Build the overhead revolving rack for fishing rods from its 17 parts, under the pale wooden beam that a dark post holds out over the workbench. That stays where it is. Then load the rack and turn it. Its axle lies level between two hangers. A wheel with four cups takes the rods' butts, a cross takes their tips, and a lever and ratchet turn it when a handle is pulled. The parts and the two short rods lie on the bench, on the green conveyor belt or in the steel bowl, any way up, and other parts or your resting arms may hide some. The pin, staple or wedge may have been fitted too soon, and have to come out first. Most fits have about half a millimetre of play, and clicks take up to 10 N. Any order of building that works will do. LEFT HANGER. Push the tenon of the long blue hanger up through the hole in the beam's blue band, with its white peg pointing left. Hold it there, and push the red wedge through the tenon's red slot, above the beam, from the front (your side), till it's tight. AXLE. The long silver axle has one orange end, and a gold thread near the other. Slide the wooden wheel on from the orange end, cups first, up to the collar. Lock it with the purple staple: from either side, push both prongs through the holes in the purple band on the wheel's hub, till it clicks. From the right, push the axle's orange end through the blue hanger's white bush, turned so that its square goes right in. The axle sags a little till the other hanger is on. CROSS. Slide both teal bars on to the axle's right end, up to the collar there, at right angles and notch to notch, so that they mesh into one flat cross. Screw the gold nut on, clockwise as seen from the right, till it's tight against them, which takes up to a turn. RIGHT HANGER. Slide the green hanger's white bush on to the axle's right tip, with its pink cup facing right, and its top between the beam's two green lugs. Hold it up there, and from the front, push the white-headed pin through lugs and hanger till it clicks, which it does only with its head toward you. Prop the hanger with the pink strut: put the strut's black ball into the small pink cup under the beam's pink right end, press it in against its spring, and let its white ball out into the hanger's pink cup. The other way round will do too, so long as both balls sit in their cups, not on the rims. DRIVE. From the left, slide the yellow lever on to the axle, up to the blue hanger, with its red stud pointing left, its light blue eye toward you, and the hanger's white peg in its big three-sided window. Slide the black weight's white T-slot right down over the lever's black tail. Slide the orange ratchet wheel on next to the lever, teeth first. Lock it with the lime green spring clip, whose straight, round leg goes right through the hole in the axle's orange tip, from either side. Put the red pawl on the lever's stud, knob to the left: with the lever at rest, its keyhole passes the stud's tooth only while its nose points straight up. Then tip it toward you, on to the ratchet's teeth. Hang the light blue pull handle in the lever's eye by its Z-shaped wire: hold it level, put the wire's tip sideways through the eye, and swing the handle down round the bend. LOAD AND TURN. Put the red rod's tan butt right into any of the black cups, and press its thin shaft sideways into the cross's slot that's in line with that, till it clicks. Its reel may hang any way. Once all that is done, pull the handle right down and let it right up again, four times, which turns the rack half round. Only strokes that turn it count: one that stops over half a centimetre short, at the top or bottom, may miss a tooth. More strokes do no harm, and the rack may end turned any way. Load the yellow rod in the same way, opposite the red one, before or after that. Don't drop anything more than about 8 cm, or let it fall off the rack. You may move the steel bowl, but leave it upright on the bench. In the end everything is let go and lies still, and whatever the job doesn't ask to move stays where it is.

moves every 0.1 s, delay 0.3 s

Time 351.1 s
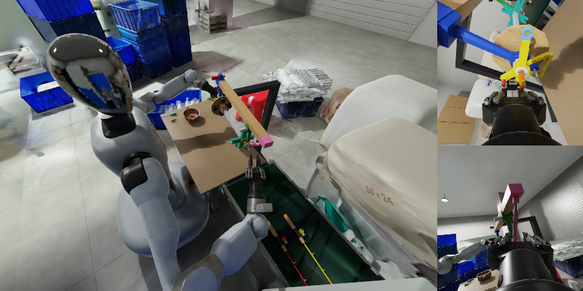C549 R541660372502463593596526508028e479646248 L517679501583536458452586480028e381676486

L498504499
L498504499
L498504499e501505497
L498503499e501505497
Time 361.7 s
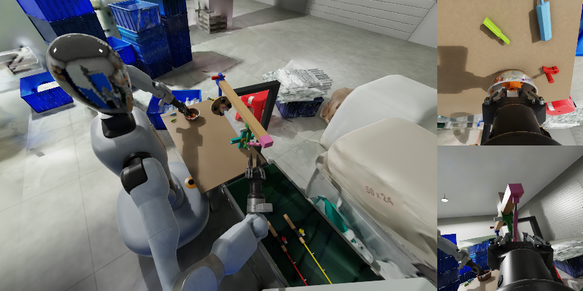C549 R541660372502463593596526508028e479646248 L449721515568573504494500600028e347596483

L501463501
L501477501
L501491501
L500498499
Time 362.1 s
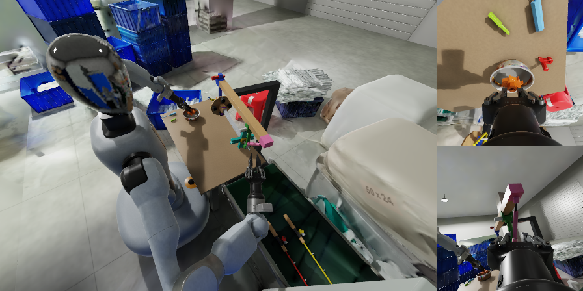C549 R541660372502463593596526508028e479646248 L449710515568573503494501600028e347589478

hold
hold
hold
hold
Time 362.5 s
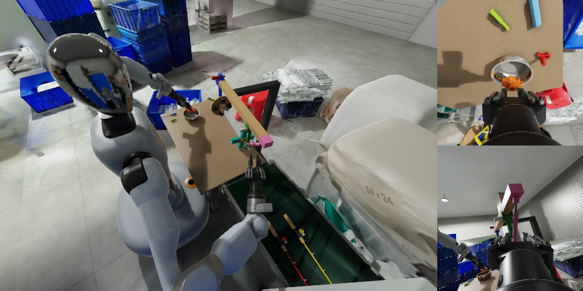C549 R541660372502463593596526508028e479646248 L449706515568573504494500600028e347586476

hold
L501499503499498499490e498502500
L505496511498493497490e494507501
L510493521496486495490e489514502
L514491529493480493490e485520503
L515490531490477492490e483526504
L516491529487475492490e483531505
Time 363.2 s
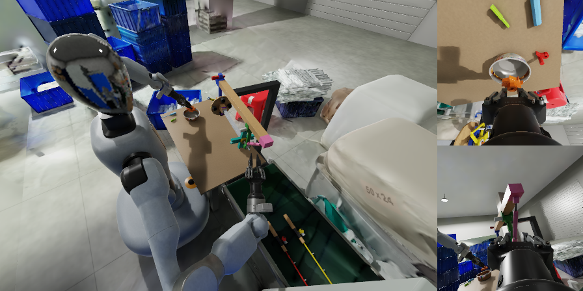C549 R541660372502463593596526508028e479646248 L450704518570571507487503599028e345587476

L518493522483476492490e485535506
L521495511480479492490e488537507
L524496501478482493490e492538509
L529495489476486494490e497537510
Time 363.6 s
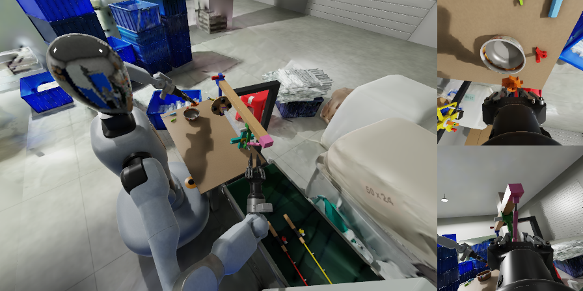C549 R541660372502463593596526508028e479646248 L456701530572567520455522586028e339598478

L533492479476492495490e502535511
L534489472478496495490e505531510
L532486470481499496490e507526509
L527486471485502497490e508521508
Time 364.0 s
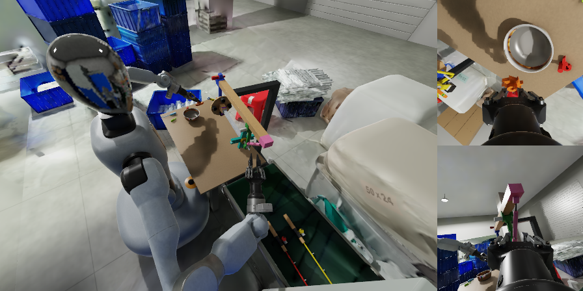C549 R541660372502463593596526508028e479646248 L466700528572567515439552560028e336612481

L521487477489502497490e507515506
L512492486493501498490e505509504
L505497495e502504502
hold
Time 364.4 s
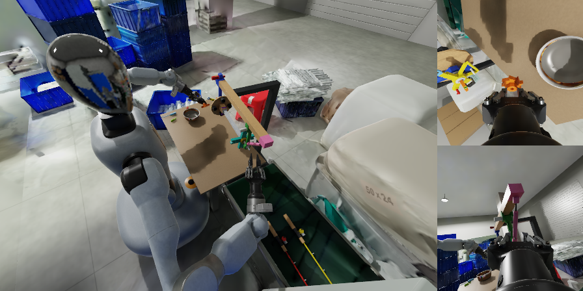C549 R541660372502463593596526508028e479646248 L477695516575566498442569543028e339622485

hold
hold
hold
hold
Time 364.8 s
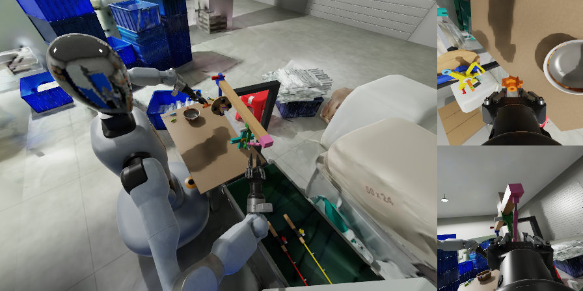C549 R541660372502463593596526508028e479646248 L479694513576565494443571540028e339624485

hold
L501500502e501501501
L502501506498498501490e503504502
L502502512494494502490e505507504
L504502516491492502490e508510506
L505503519489491503490e511512507
L506503518486491503490e514513509
L508501516484491503490e516514509
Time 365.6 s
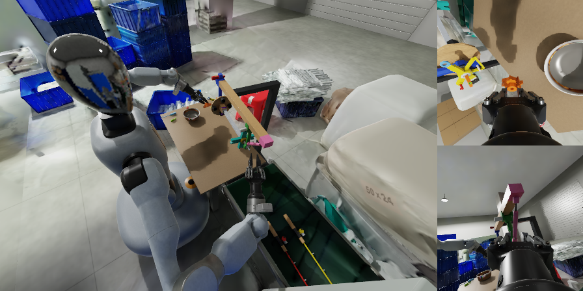C549 R541660372502463593596526508028e479646248 L480694516575566494439572533028e341626487

L509499513483492504490e519514510
L511494507482494504490e521513510
L513488502481496503490e523511510
L514485497481498502490e524509510
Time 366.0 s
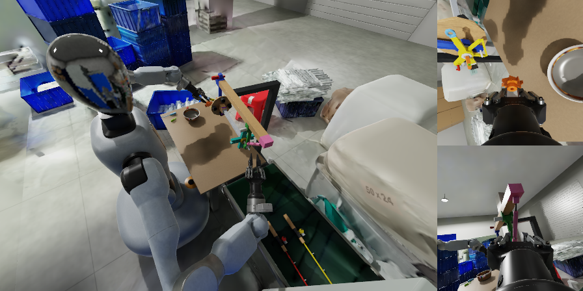C549 R541660372502463593596526508028e479646248 L482696521572568488432573508028e347631490

L515481494482500501490e525508509
L514478491483502500490e525506508
L513475490485503499490e524504507
L511474490487504499490e522502506
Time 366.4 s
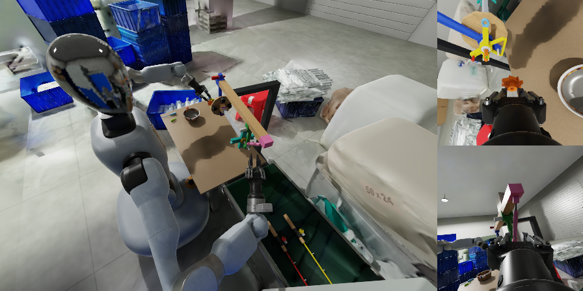C549 R541660372502463593596526508028e479646248 L488691520570565471429569485028e357636494

L510474491489505499490e521501505
L508478493492504499490e517500504
L506483496495503498490e512499503
L503490498497502499490e506499501
